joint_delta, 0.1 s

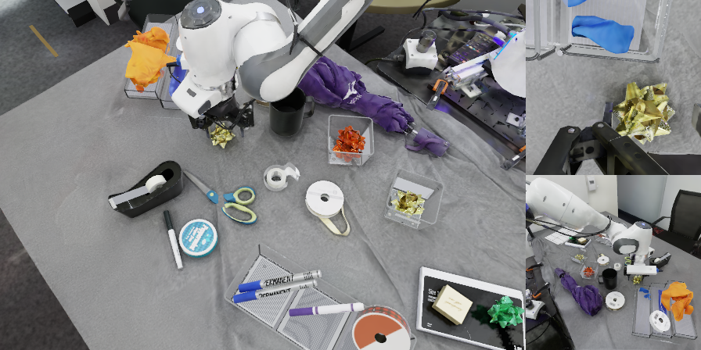R joints -38 60 10 -71 -11 129 -77, 633 -377 24, -2 2 -100, -76 65 3, 75. Camera 902 52 777, -31 -34 -89, -74 67 0

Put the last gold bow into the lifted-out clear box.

R504516495516495516503459
